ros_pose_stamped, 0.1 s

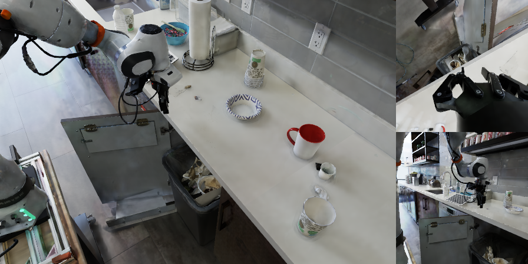R 588 45 77, 8 3 -100, 49 87 6, 56. Camera 249 -712 832, 37 56 -74, 84 -54 1
pose: {position: {x: 0.5884, y: 0.0452, z: 0.0767}, orientation: {x: 0.257, y: 0.966, z: 0.024, w: 0.035}}
gripper: {position: 0.0559}

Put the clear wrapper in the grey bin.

pose: {position: {x: 0.6894, y: 0.0682, z: 0.0577}, orientation: {x: 0.240, y: 0.971, z: 0.010, w: 0.019}}
gripper: {position: 0.0562}
